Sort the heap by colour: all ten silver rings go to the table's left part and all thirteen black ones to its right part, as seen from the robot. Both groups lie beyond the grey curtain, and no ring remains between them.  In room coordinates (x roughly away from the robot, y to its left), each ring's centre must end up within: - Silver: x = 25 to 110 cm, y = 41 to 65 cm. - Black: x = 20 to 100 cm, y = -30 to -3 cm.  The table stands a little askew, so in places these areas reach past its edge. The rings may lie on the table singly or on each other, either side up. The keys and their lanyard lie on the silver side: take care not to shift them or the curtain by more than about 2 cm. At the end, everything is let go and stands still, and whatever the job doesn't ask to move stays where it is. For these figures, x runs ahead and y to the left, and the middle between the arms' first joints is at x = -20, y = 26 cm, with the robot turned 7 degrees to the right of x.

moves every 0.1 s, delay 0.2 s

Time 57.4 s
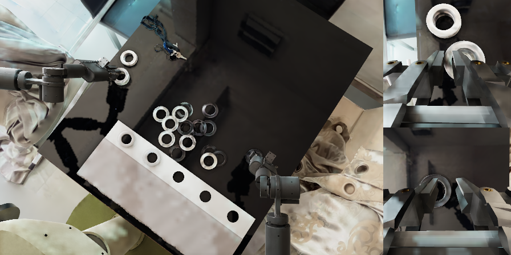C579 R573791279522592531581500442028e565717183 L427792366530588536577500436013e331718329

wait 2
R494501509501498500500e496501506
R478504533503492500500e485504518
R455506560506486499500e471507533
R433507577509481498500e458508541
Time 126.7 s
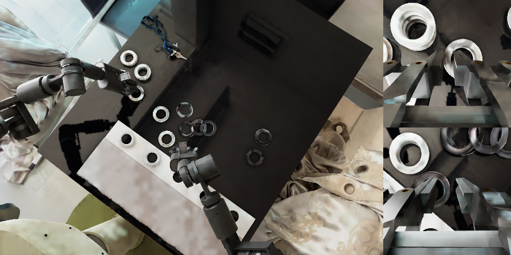C579 R496797287495594533599500513028e542723202 L446796350537592511530500405014e354741314

R500503500
R500503500 L500502500
R500502500
R500502500 L500501500
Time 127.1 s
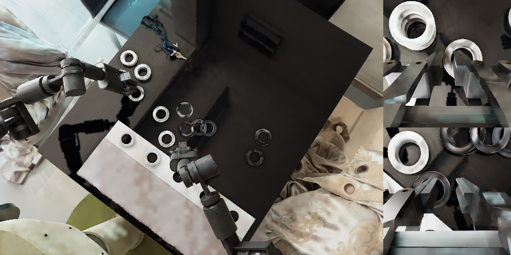C579 R496798287495594533599500513028e542724202 L446796350537592511530500405014e354741314

R500503500 L500501501
R500503500 L500502500
R500502500 L500502500
hold
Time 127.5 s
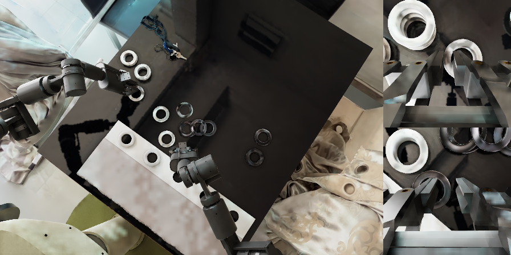C579 R496799287495594533599500513028e542724201 L446797350537592512530500405014e354742314

hold
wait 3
R500501501500500500495 L500500500500500500517
R500501501500501500495 L500500500500500500517
R500500500501501500495 L500500500500500500513
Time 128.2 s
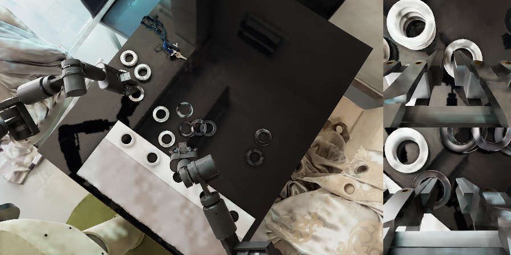C579 R496799287495594533599501513028e542724201 L446797350537592512530500405015e354742313

R500502498500500499495
R500500499500500500495
R500499500500500500495
R500500500500500500495
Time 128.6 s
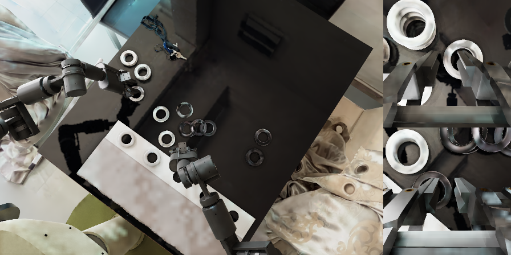C579 R496799287496594534599500513022e542724201 L446797350537592512530500405029e354742313

R500500500500500500495
R500500500500500500495
R500500500500500500495
R500500500500500500495
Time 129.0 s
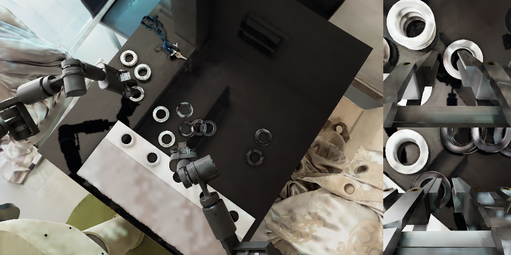C579 R496798287496594534599500513015e542724201 L446797350537592512530500405029e354742313

R500500500500500500495
R500500500500500500495
R500500500500500500495
R500494500500500500495 L500496500
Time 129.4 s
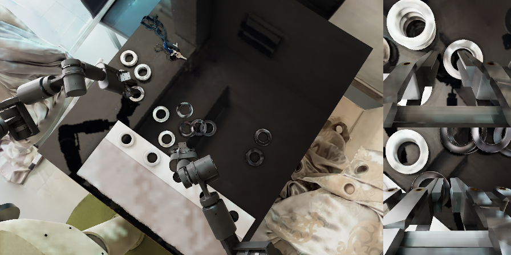C579 R496798287496594534599500513010e542724201 L446797350537592512530500405029e354742313

R500488500500500500495 L500493500
R500486500500500500495 L499492500
R500486500500500500508 L500491500
R500485500 L500491500
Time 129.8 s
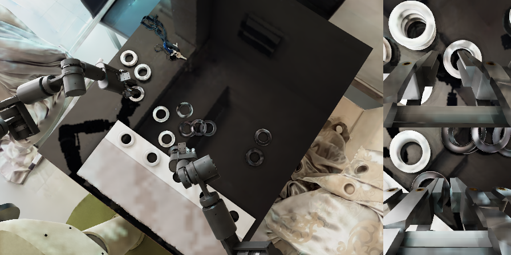C579 R496797286496594534599500513009e542723202 L446796350537592512530500405029e354741314

R500485501 L500491500
R501488501 L500492500
R500494500 L500495500
hold
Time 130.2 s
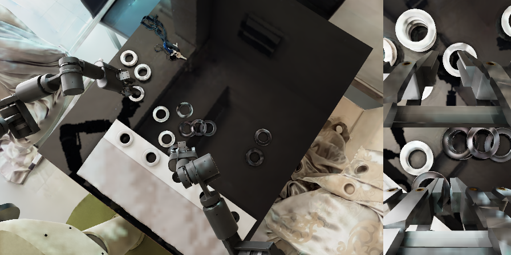C579 R496790286496594534599500513010e542721203 L446792350537592511530500405029e355740315

hold
hold
R522502502500506500500e508500495
R579508504499522500500e525499482
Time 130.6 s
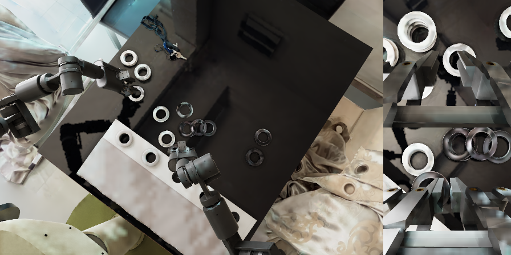C579 R496789286496594534599500513010e544720202 L446791350537592511530500405029e355740315

R640512498499539500500e542497468
R672510483501547499508e549495457
R604504485501527499500e529496473
R500500500500500500500
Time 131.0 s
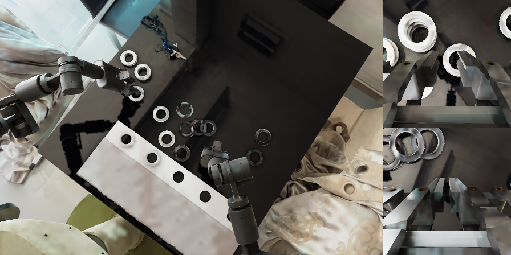C579 R526792287505594532598501482007e552719196 L446791350537592511530500405029e355740315

R500500500500500500500
R519501496500504499500
R515501496500503499500
hold
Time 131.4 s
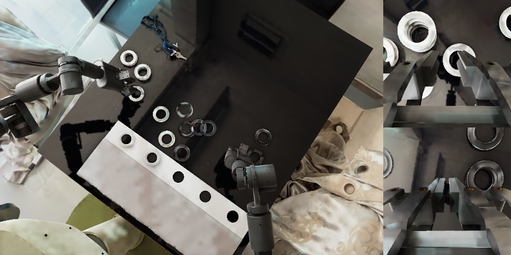C579 R552793284514594531591500460006e559718191 L446791350537592511530500405029e355740315

hold
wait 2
R467502505499490500500e492503508
R394504510499470500500e473508523
R340501505500456501500e459512531
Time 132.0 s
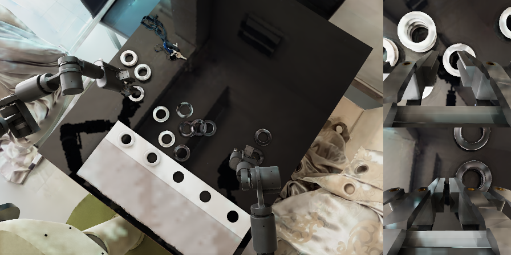C579 R552793284514594531592499460006e558719191 L446791350537592511530500405029e355740315

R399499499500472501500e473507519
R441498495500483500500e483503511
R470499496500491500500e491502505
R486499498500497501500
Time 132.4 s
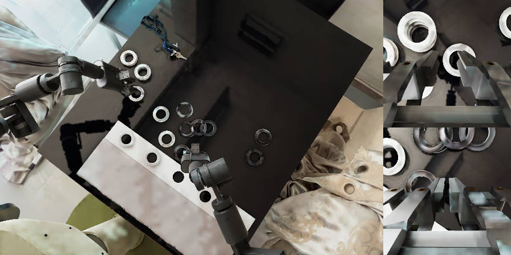C579 R507794285498594534600501502006e548722198 L446791350537592511530500405029e355740315

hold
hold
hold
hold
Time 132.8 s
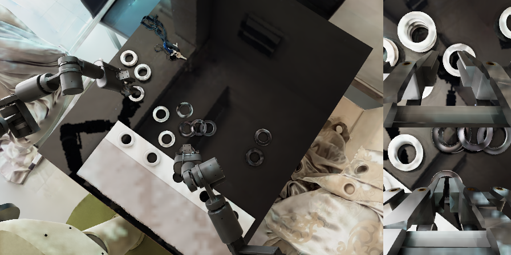C579 R500793284496594534599500510006e546722200 L446791350537592511530500405029e355740315

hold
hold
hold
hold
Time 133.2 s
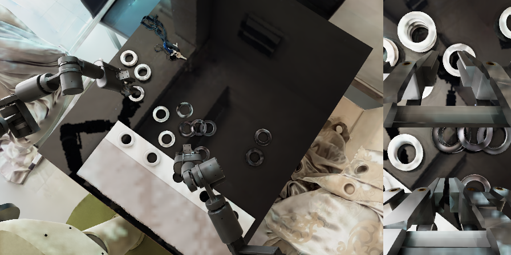C579 R500793284496594534599500510006e546722200 L446791350537592511530500405029e355740315

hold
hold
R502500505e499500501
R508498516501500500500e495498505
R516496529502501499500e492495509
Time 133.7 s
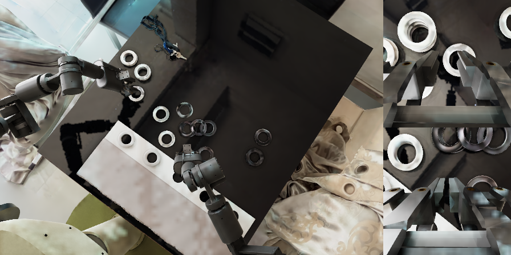C579 R501793285496594534600500510006e545722200 L446791350537592511530500405029e355740315

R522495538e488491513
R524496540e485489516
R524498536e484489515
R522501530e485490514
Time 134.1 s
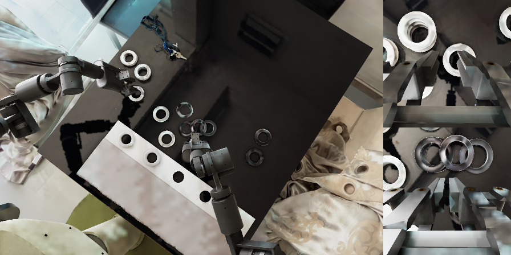C579 R509793296498594534600499509006e542720204 L446791350537592511530500405029e355740315

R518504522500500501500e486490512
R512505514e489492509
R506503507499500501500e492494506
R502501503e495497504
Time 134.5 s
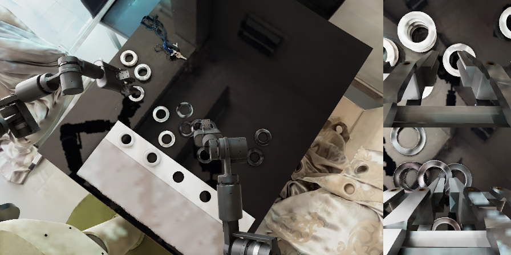C579 R518794308497594534600500509006e536716209 L446791350537592511530500405029e355740315

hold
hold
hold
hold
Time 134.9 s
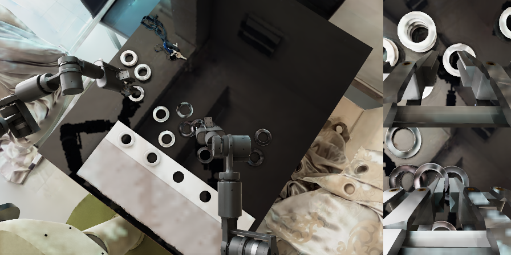C579 R519794309496594533600501509006e534714211 L446791350537592511530500405029e355740315

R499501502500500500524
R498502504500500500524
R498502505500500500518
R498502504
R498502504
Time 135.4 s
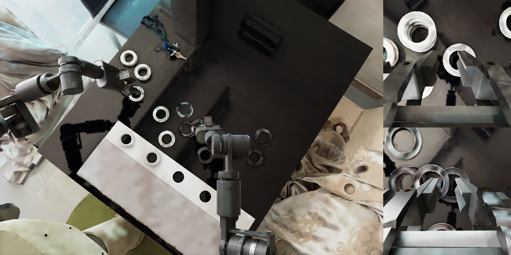C579 R518795310496594533600501509027e533714211 L446791350537592511530500405029e355740315

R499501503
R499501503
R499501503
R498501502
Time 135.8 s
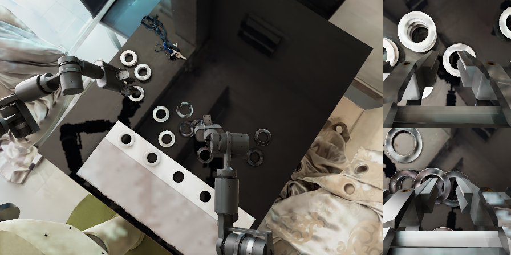C579 R518796311496594533600501509028e531713213 L446791350537592511530500405029e355740315

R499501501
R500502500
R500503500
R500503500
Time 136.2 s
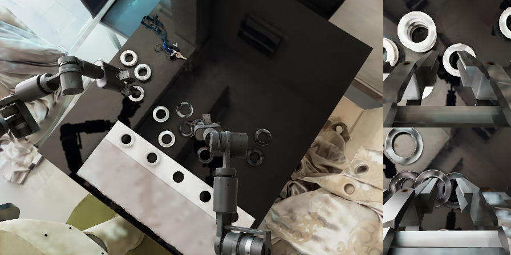C579 R517796312496594533600500509028e530712213 L446791350537592511530500405029e355740315

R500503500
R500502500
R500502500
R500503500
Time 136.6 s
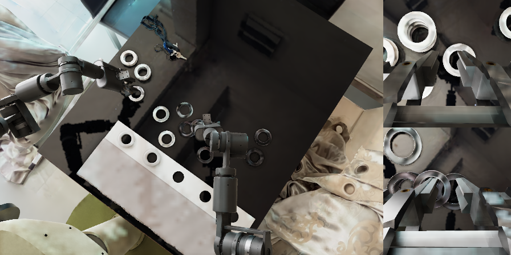C579 R517797312497594534600500509028e529712213 L446791350537592511530500405029e355740315

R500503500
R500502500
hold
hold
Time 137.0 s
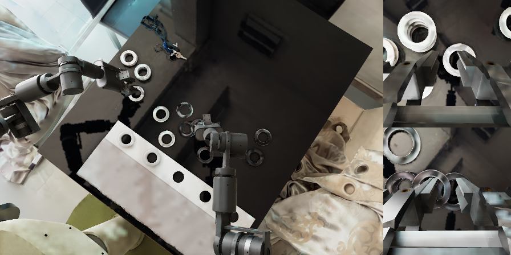C579 R517798312497594534600500509028e529713213 L446791350537592511530500405029e355740315

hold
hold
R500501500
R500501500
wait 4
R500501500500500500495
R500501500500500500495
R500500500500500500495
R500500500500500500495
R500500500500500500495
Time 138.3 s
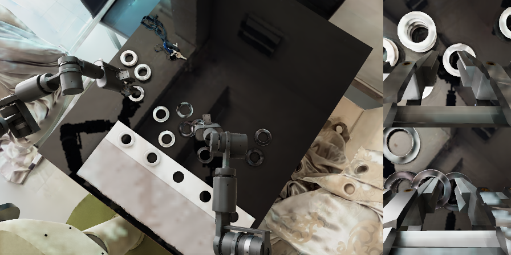C579 R517798312497594534600500509024e529713213 L446791350537592511530500405029e355740315

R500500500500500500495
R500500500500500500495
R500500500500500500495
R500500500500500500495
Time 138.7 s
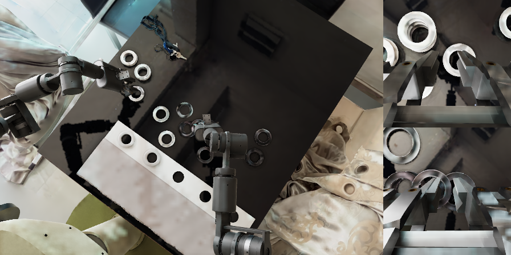C579 R517798312497594534600500509019e529713213 L446791350537592511530500405029e355740315

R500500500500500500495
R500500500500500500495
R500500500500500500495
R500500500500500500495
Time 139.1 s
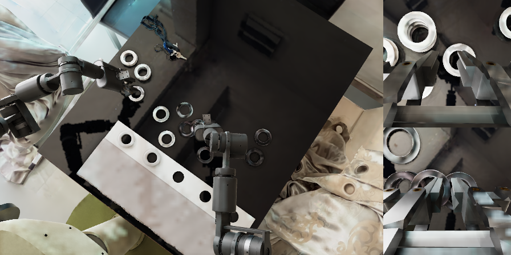C579 R517798312497594534600500509012e529713213 L446791350537592511530500405029e355740315

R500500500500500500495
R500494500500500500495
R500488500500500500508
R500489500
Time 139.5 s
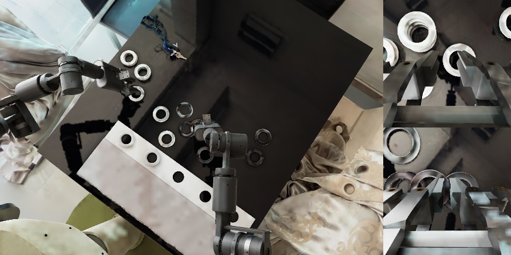C579 R517798312497594534600500509009e529713213 L446791350537592511530500405029e355740315

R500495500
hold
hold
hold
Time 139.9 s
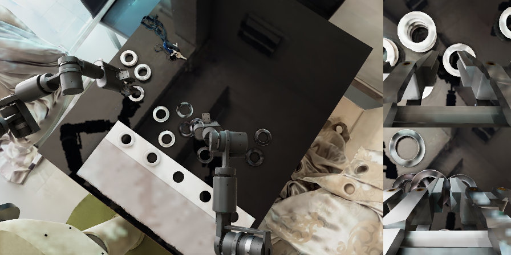C579 R517795313496594534600500510009e530712213 L446791350537592511530500405029e355740315

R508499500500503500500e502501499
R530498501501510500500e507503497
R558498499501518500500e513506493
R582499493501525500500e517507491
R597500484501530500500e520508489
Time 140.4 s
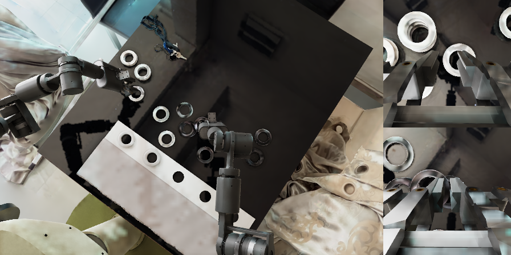C579 R525793314500594535600500500009e532712212 L446791350537592511530500405029e355740315

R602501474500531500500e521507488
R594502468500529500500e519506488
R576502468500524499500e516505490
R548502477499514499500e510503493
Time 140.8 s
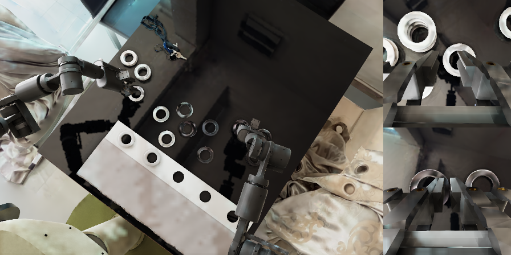C579 R560793308513593534593501463009e538715209 L446791350537592511530500405029e355740315

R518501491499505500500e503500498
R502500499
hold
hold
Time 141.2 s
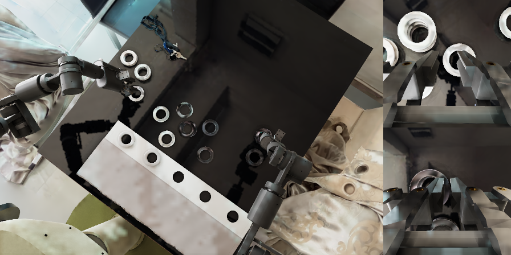C579 R582794298520594529581500442009e543716206 L446791350537592511530500405029e355740315

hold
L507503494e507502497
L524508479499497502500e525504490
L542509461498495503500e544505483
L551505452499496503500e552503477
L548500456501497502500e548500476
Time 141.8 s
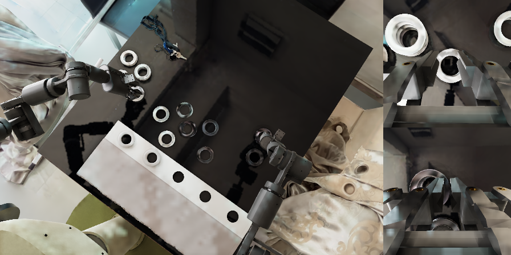C579 R582794298520594529581500442009e543716206 L452794344535593512534499406029e362741312

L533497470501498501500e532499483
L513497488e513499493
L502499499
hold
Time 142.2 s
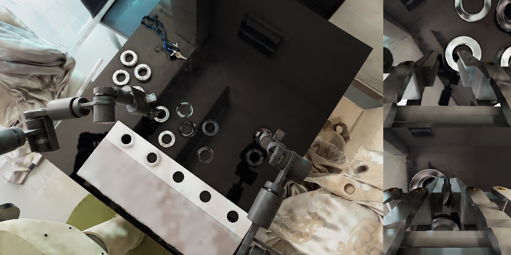C579 R582794298520594529581500442009e543716206 L469794329532594512537499407029e378741305

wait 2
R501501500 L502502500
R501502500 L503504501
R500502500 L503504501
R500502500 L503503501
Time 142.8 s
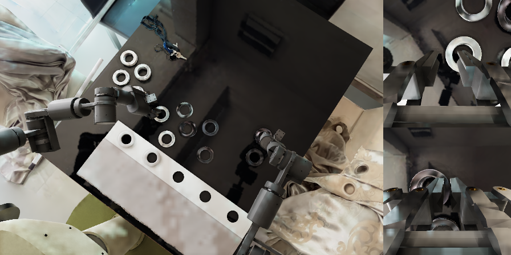C579 R582794298520594529581500442009e543716206 L469794329532594513538500407029e379741305

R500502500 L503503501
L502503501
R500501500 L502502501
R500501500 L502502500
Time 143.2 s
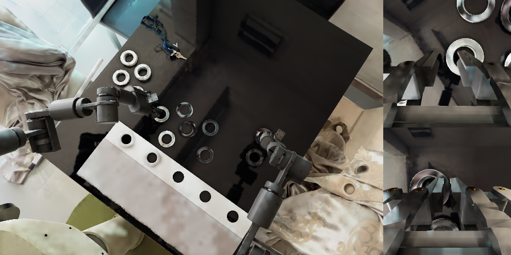C579 R582795299521593529581500442009e543716206 L470796330532594513538500408029e379741304

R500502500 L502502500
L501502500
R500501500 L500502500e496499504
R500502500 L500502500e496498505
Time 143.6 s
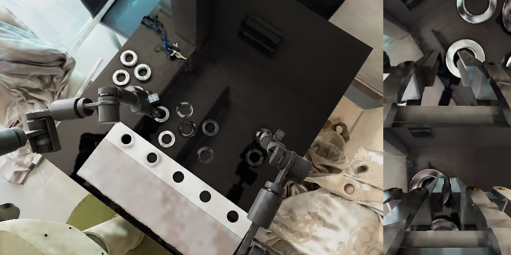C579 R582795298521594529581500442009e543716206 L471797330532594513538500408029e380741304

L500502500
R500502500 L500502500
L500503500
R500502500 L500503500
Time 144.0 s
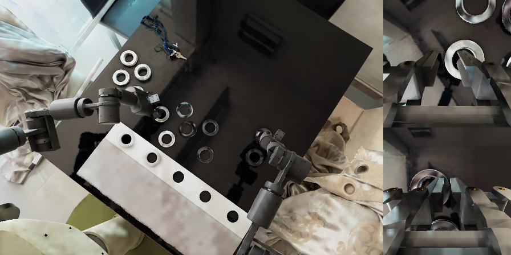C579 R582796299521593529581500442009e543716206 L471797330532594513538500407029e379740305

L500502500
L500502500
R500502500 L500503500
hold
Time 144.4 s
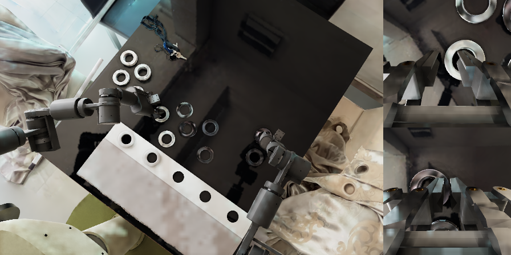C579 R582796299521593529581500442009e543716206 L472798330532594513538500407029e379740305

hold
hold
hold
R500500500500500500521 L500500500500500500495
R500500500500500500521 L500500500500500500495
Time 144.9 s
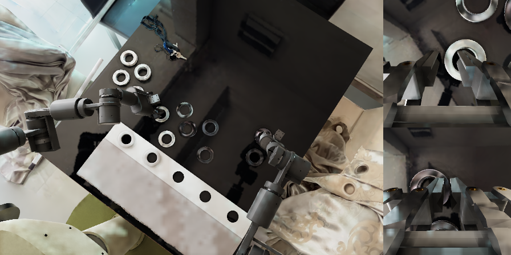C579 R582797299521593529581500442009e543716206 L472799330532594513538500407029e379740305

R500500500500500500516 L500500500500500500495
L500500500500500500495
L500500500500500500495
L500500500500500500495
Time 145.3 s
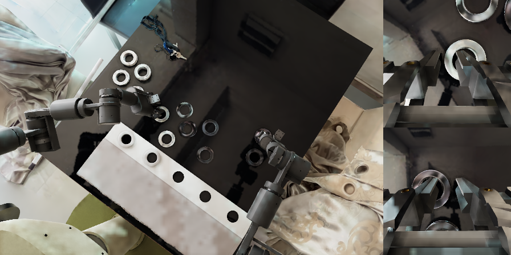C579 R582797299521593529581500442028e543716206 L472799330532594513538500407023e379740305

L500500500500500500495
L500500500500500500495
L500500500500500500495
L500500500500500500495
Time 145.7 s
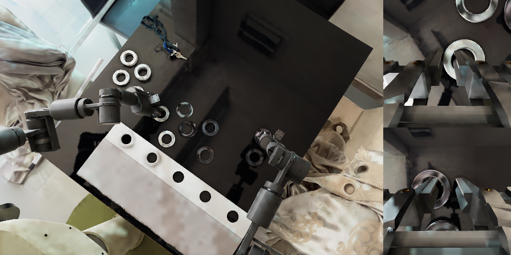C579 R582797299521593529581500442028e543716206 L472798330532594513538500407017e379740305

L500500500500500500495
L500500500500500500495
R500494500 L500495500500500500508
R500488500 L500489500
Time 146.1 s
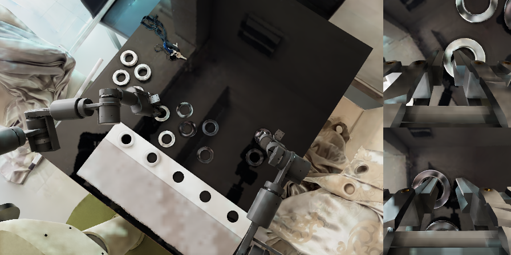C579 R582797299521593529581500442028e543716206 L472798330532594513538500407013e379740305

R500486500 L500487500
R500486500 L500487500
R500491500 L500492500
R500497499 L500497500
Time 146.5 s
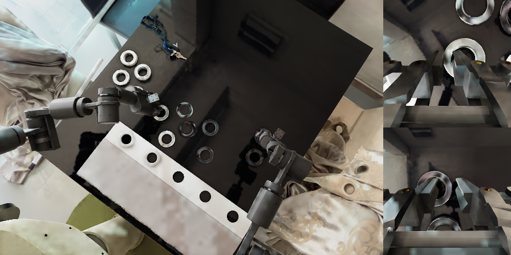C579 R581793299520594529582500442028e543716207 L471795330532594513538500407013e379739306

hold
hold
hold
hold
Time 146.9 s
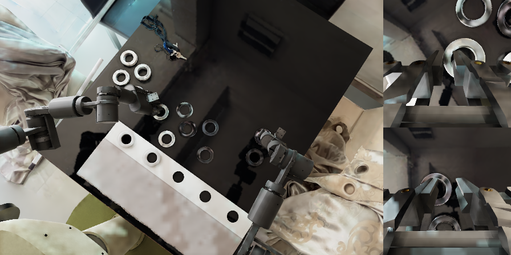C579 R582790299520593529582500442028e543715207 L471794330532594513538500407013e379739307

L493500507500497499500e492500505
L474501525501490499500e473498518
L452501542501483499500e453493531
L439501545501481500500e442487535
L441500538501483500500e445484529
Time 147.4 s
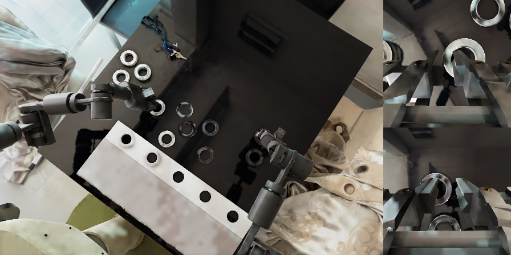C579 R582790299520593529581500442028e543715207 L464793337532593517548499412013e372738311

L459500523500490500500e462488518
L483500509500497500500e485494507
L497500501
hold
